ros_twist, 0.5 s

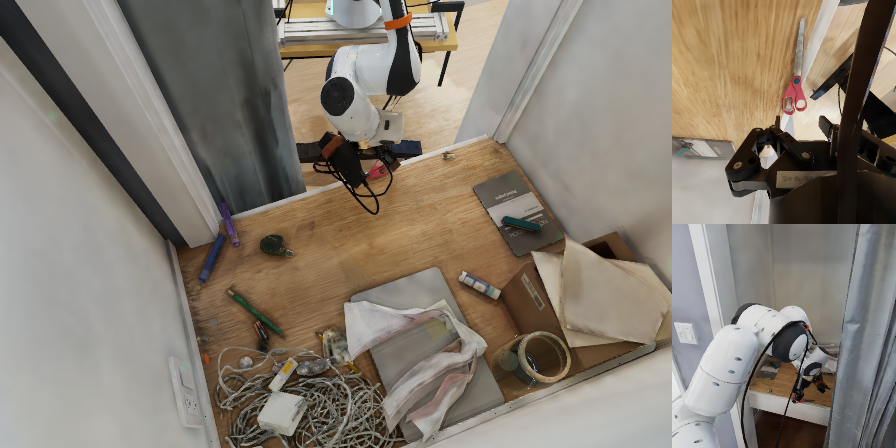R 531 33 40, -23 38 -90, -86 -51 0, 70. Camera 1199 -128 993, -45 2 -89, 6 100 0

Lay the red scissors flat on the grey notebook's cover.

twist: {linear: {x: 0.002, y: 0.002, z: -0.026}, angular: {x: 0.00, y: 0.00, z: 0.01}}
gripper: {position: 0.070}
